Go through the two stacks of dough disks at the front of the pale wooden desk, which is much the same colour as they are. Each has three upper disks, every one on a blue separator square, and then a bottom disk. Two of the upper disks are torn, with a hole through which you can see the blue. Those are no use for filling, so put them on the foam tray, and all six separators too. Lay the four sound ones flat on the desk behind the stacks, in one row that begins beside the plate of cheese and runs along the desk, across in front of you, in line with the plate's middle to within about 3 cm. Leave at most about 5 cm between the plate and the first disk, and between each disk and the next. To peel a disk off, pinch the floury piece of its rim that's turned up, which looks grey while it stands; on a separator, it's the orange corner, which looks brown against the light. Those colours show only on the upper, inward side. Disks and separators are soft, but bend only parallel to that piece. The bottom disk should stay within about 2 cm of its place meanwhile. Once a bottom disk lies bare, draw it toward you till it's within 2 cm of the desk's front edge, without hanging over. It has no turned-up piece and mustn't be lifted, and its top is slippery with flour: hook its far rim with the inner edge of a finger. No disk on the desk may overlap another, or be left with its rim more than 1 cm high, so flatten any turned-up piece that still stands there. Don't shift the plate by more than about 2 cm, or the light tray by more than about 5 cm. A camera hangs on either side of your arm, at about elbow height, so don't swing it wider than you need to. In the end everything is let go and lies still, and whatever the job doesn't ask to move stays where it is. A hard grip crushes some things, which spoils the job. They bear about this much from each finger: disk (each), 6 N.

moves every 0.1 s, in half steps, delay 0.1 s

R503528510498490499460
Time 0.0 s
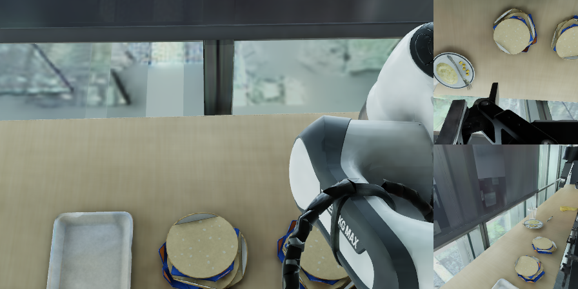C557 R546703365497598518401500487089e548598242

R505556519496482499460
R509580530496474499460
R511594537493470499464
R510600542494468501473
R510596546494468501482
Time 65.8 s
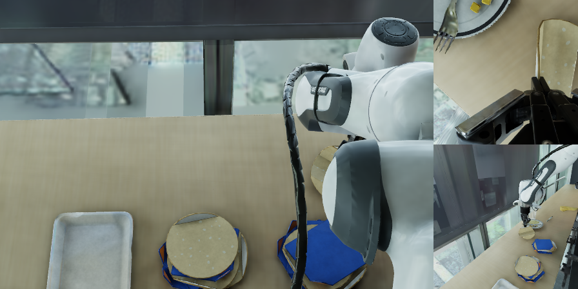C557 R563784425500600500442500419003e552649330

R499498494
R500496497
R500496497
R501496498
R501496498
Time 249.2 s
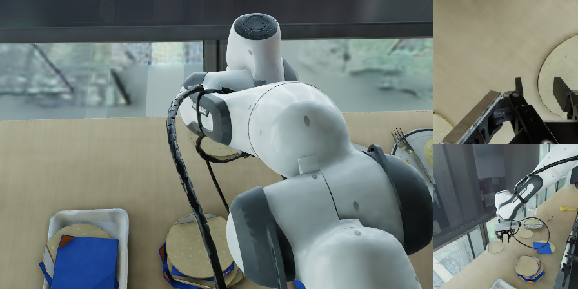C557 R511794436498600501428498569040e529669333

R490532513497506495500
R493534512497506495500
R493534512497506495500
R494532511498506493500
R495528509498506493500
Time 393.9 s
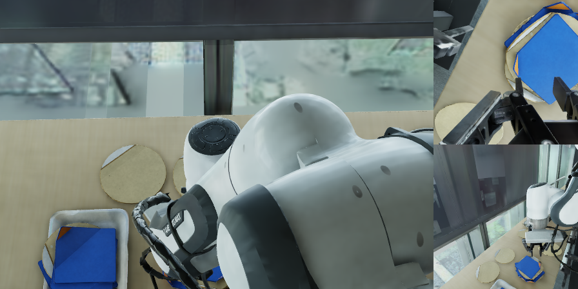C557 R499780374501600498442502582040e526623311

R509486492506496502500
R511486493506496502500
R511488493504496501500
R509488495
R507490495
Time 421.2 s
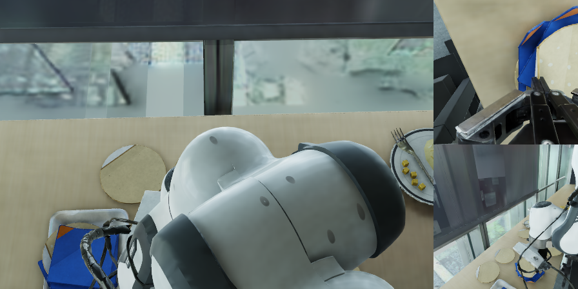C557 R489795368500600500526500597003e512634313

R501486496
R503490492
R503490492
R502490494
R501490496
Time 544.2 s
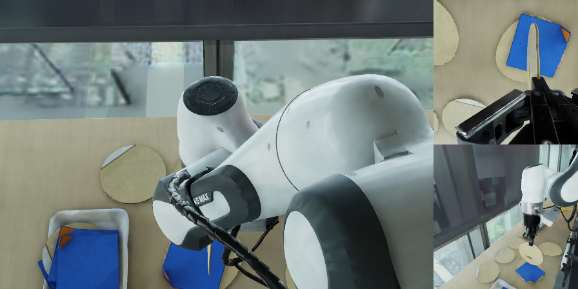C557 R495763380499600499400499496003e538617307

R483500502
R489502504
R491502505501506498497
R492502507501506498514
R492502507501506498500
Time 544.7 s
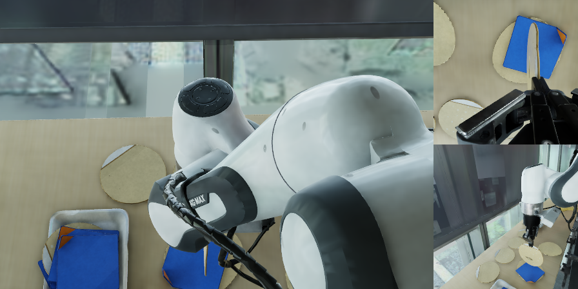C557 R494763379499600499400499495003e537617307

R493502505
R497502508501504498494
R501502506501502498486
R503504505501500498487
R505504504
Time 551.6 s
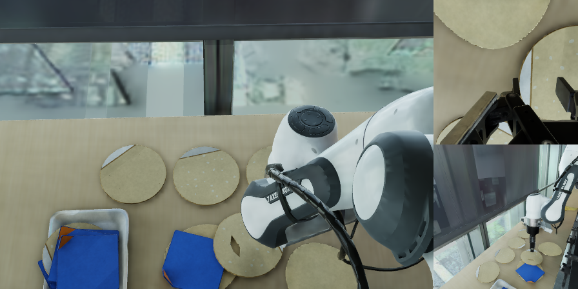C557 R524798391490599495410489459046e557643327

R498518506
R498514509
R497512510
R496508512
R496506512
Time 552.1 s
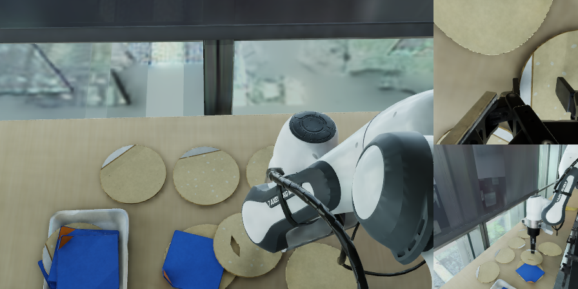C557 R524800390490599495409489459046e557645328

R498504512
R498504512
R498504509
R498504506
hold
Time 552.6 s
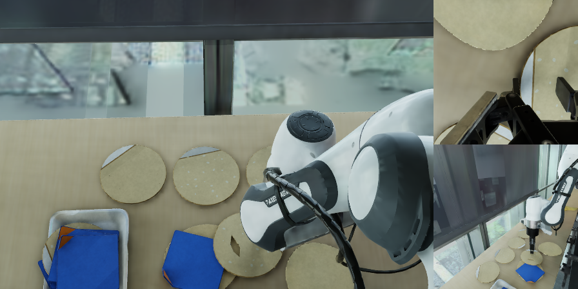C557 R524801391490599496410489458046e557646328

hold
hold
hold
hold
hold
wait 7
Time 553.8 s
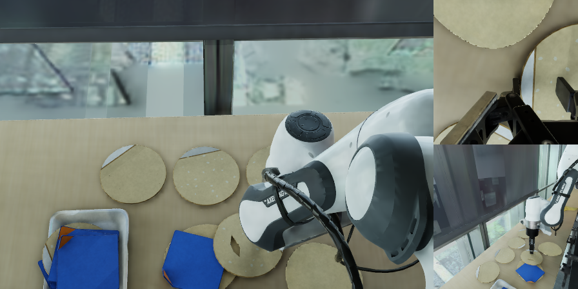C557 R524801391491599496410490458046e556646329

hold
hold
R500498500500500500492
R500498500500500500492
R500498500500500500494
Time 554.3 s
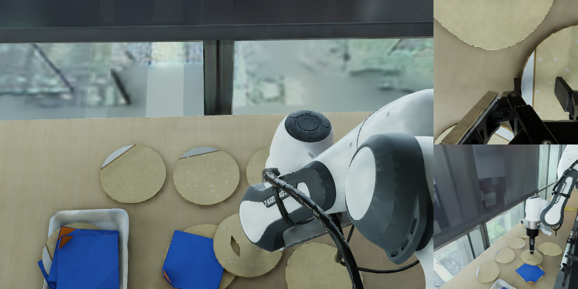C557 R524802391491599495410490459041e556646329

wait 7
R497496498
R492496497
R489494494
R486492492
R485490490
R483486489
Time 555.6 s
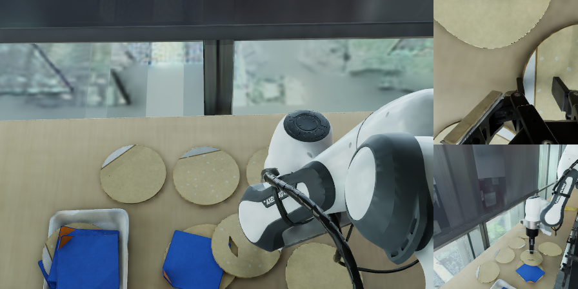C557 R523801391491599496409490459038e556646329

R483486486
R484484485
R484484482
R484484482
R488486483
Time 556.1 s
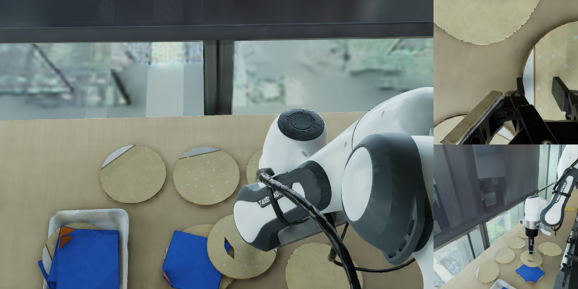C557 R520800391491599496409490459038e555645329

R491490485
R496492486
R497494488
R497494488
R497494488
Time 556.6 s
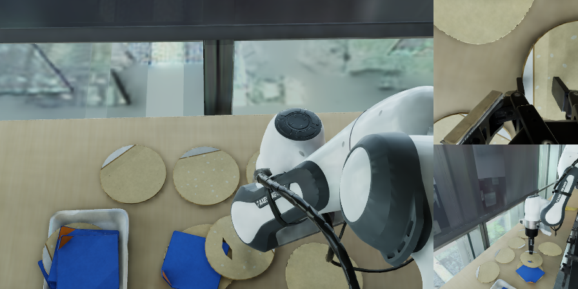C557 R520799391491599496409490459038e554644328

R496494489
R498494493
R498496496
hold
hold
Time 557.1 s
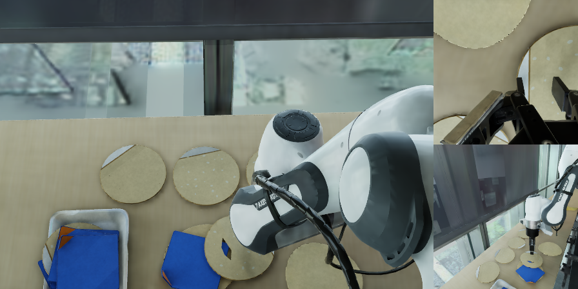C557 R519798389491599495410490458038e554643328

hold
R500504503
R500504503
R500504503
R500504503
R500504503
R500504503
R500504503
R499502504
R498502503
R498502503
R499502502
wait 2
R502504501502500501508
R503506502502500501508
R502514501500500500506
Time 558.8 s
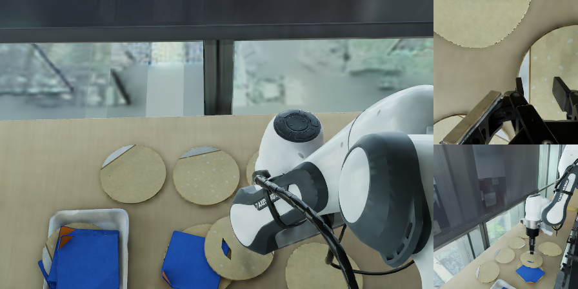C557 R519798389491600496409490459043e554643328

R500518500
R499518502
R499516504
R499514507
R498510509
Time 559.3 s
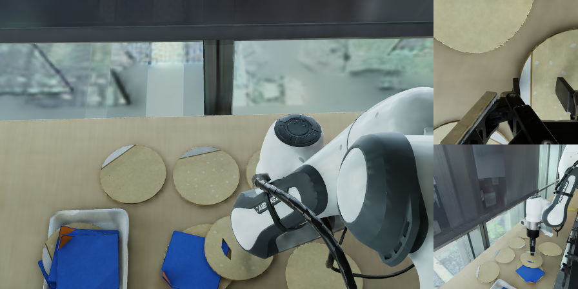C557 R520800388491599495409490459046e554644328

R498506509
R498506509
R498504509
R499504507
R499504507
R499504504
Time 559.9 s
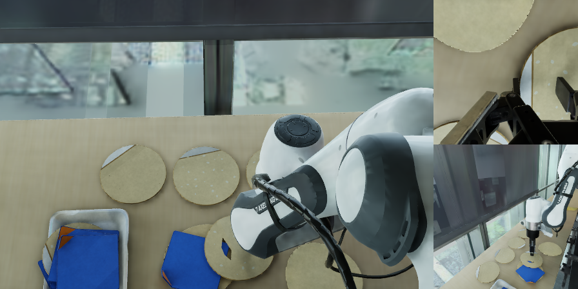C557 R520801389491599496409490459046e554645328

hold
hold
hold
hold
hold
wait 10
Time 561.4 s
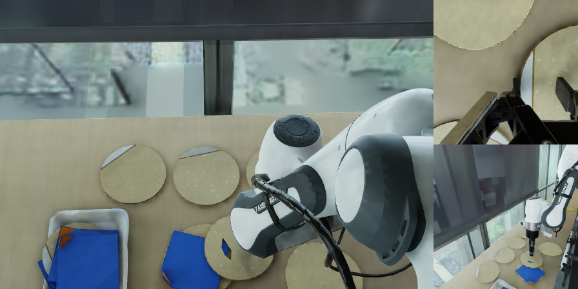C557 R519801390491599496409490459046e554645329

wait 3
R501500498500500500492
R503500500500500500492
R498500499500500500494
R494498495
R486490492
R479480488
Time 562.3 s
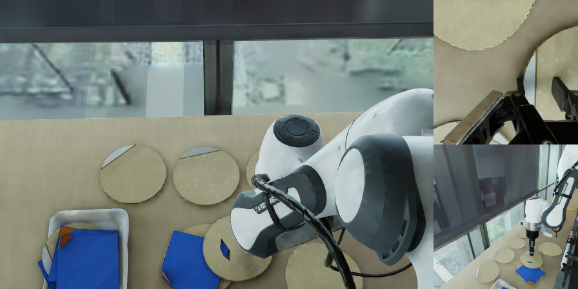C557 R519801389491600496409490459037e553645329

R470468484
R463458479
R460456476
R461458472
R466468473
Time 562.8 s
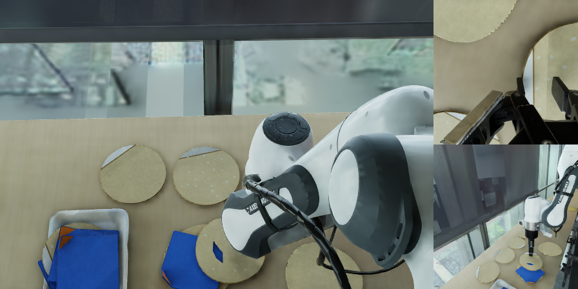C557 R515798389491600496410490457037e551643328

R471478472
R480486477
R487490482
R493490487
R495490491
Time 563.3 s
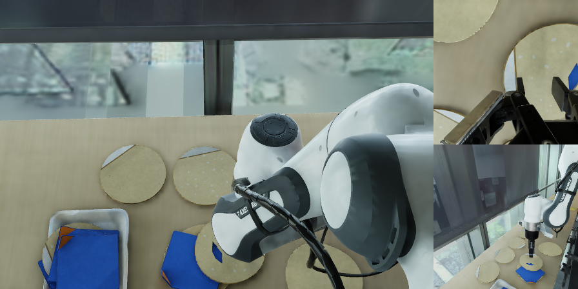C557 R511796386491600496410490457037e549641327

R495488491
R495488491
R495490491
R493490492
R494494495
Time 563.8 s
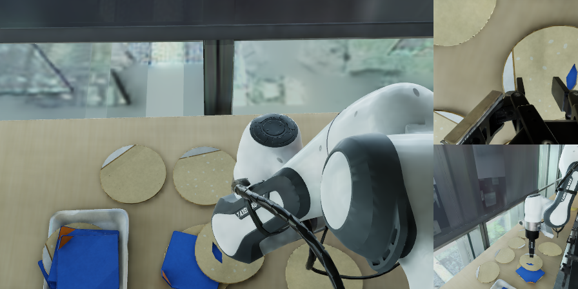C557 R511795386492600496410491458037e549640326

R497498498
hold
hold
hold
R499502504
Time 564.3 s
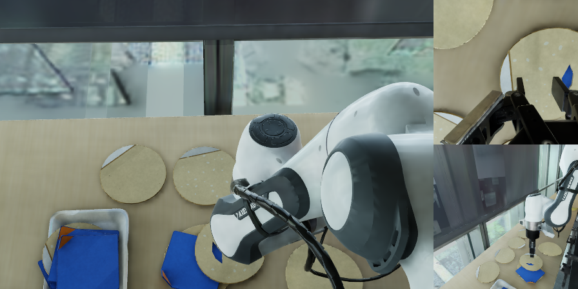C557 R510795385491600495409490459037e549639326

R499502504
R499502504
R499502504
R499502504
R499502504
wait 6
R507510511499492504534
R512518517499488504534
R513520518498488506531
R510526513496492505522
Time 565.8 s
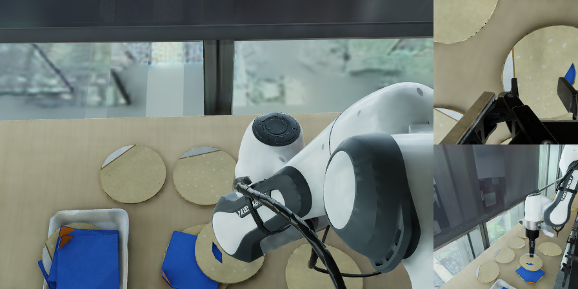C557 R511795386490599496411490456053e550640326

R502530507496496502514
R498530503496498502505
R494524501
R494522501
R497522500
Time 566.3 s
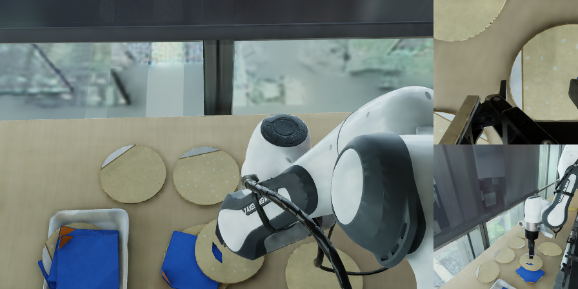C557 R512799387489599495412488455072e552643328

R497520500
R499518502
R498516503
R499514504
R500510503
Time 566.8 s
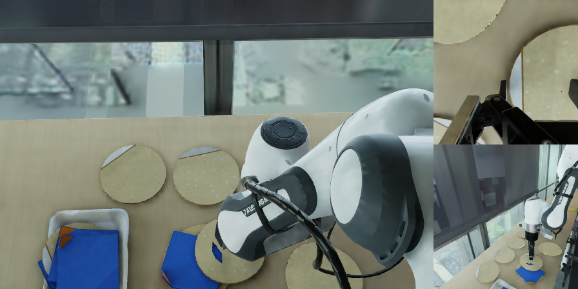C557 R512801387488599495412487455072e552645329

R500510503
R500508503
R500508503
R499506502
R500506500
hold
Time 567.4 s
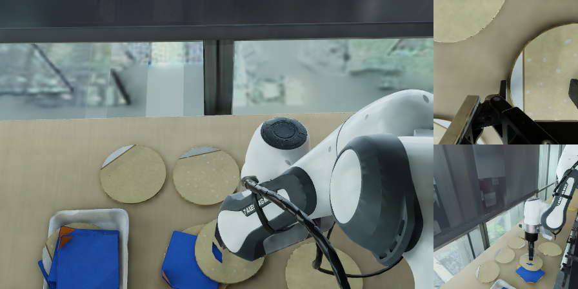C557 R512802388488599495412487455072e552646329

hold
hold
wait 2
R497498495
R491500493
R482498488
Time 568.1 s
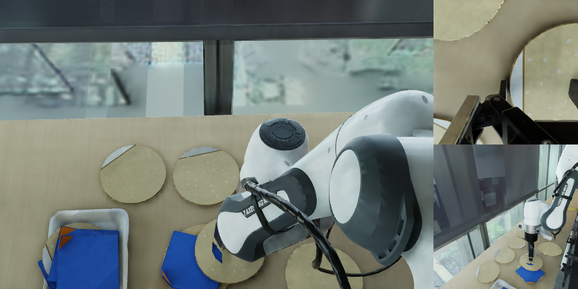C557 R512802388488599495412487453072e552647330

R475496483
R471494479
R469494475
R470494474
R471494472
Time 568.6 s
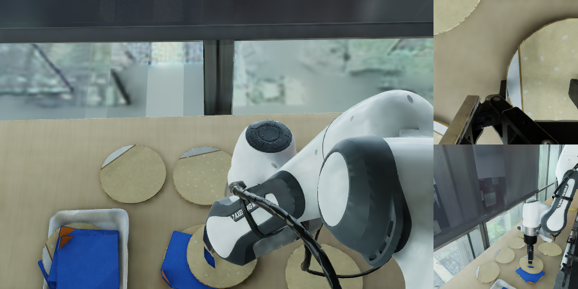C557 R506802386488599494413487452072e549647330

R485492478
R495492483
R503492490
R507490491
R507490491
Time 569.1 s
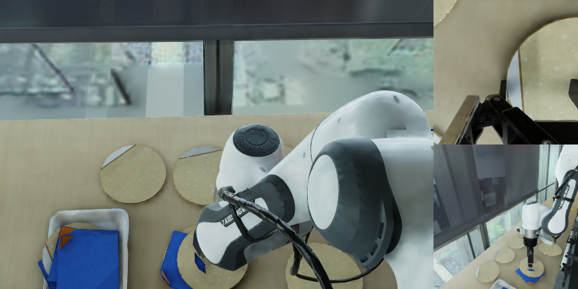C557 R502803384488599493413487452072e547647330

R507490491
R506490492
R504492495
R500492500
R499496502
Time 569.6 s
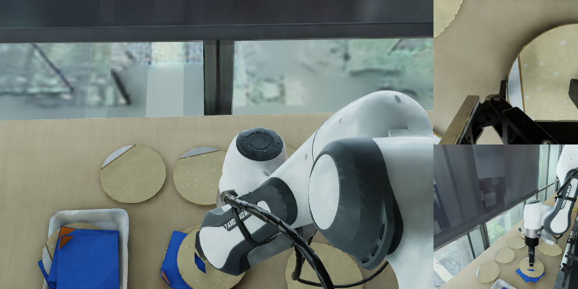C557 R503802382489599494412487454072e547645329

hold
hold
hold
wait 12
R500502503500488500500
R502502507500476500500
